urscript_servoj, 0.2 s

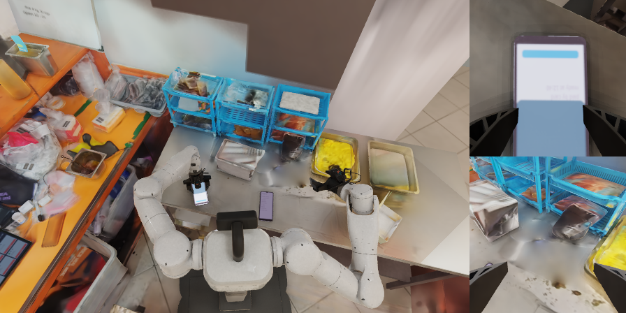R joints 43 39 -26 -119 44 49 46, 362 -410 260, 75 32 -58, 39 -92 0, 89. L joints 10 -58 14 -65 2 -47 -73, 433 184 13, -25 -5 -97, -18 98 0, 72. Camera -191 24 1314, 54 -3 -84, -4 -100 1
servoj([0.7422, 0.6793, -0.4465, -2.0817, 0.7626, 0.8587, 0.8027]) # right
rq_move(1) # right
servoj([0.1816, -1.0121, 0.2501, -1.1396, 0.0365, -0.8203, -1.2742]) # left
rq_move(50) # left

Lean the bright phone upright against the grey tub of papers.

servoj([0.1814, -1.0124, 0.2502, -1.1396, 0.0365, -0.8223, -1.2746]) # left
rq_move(98) # left
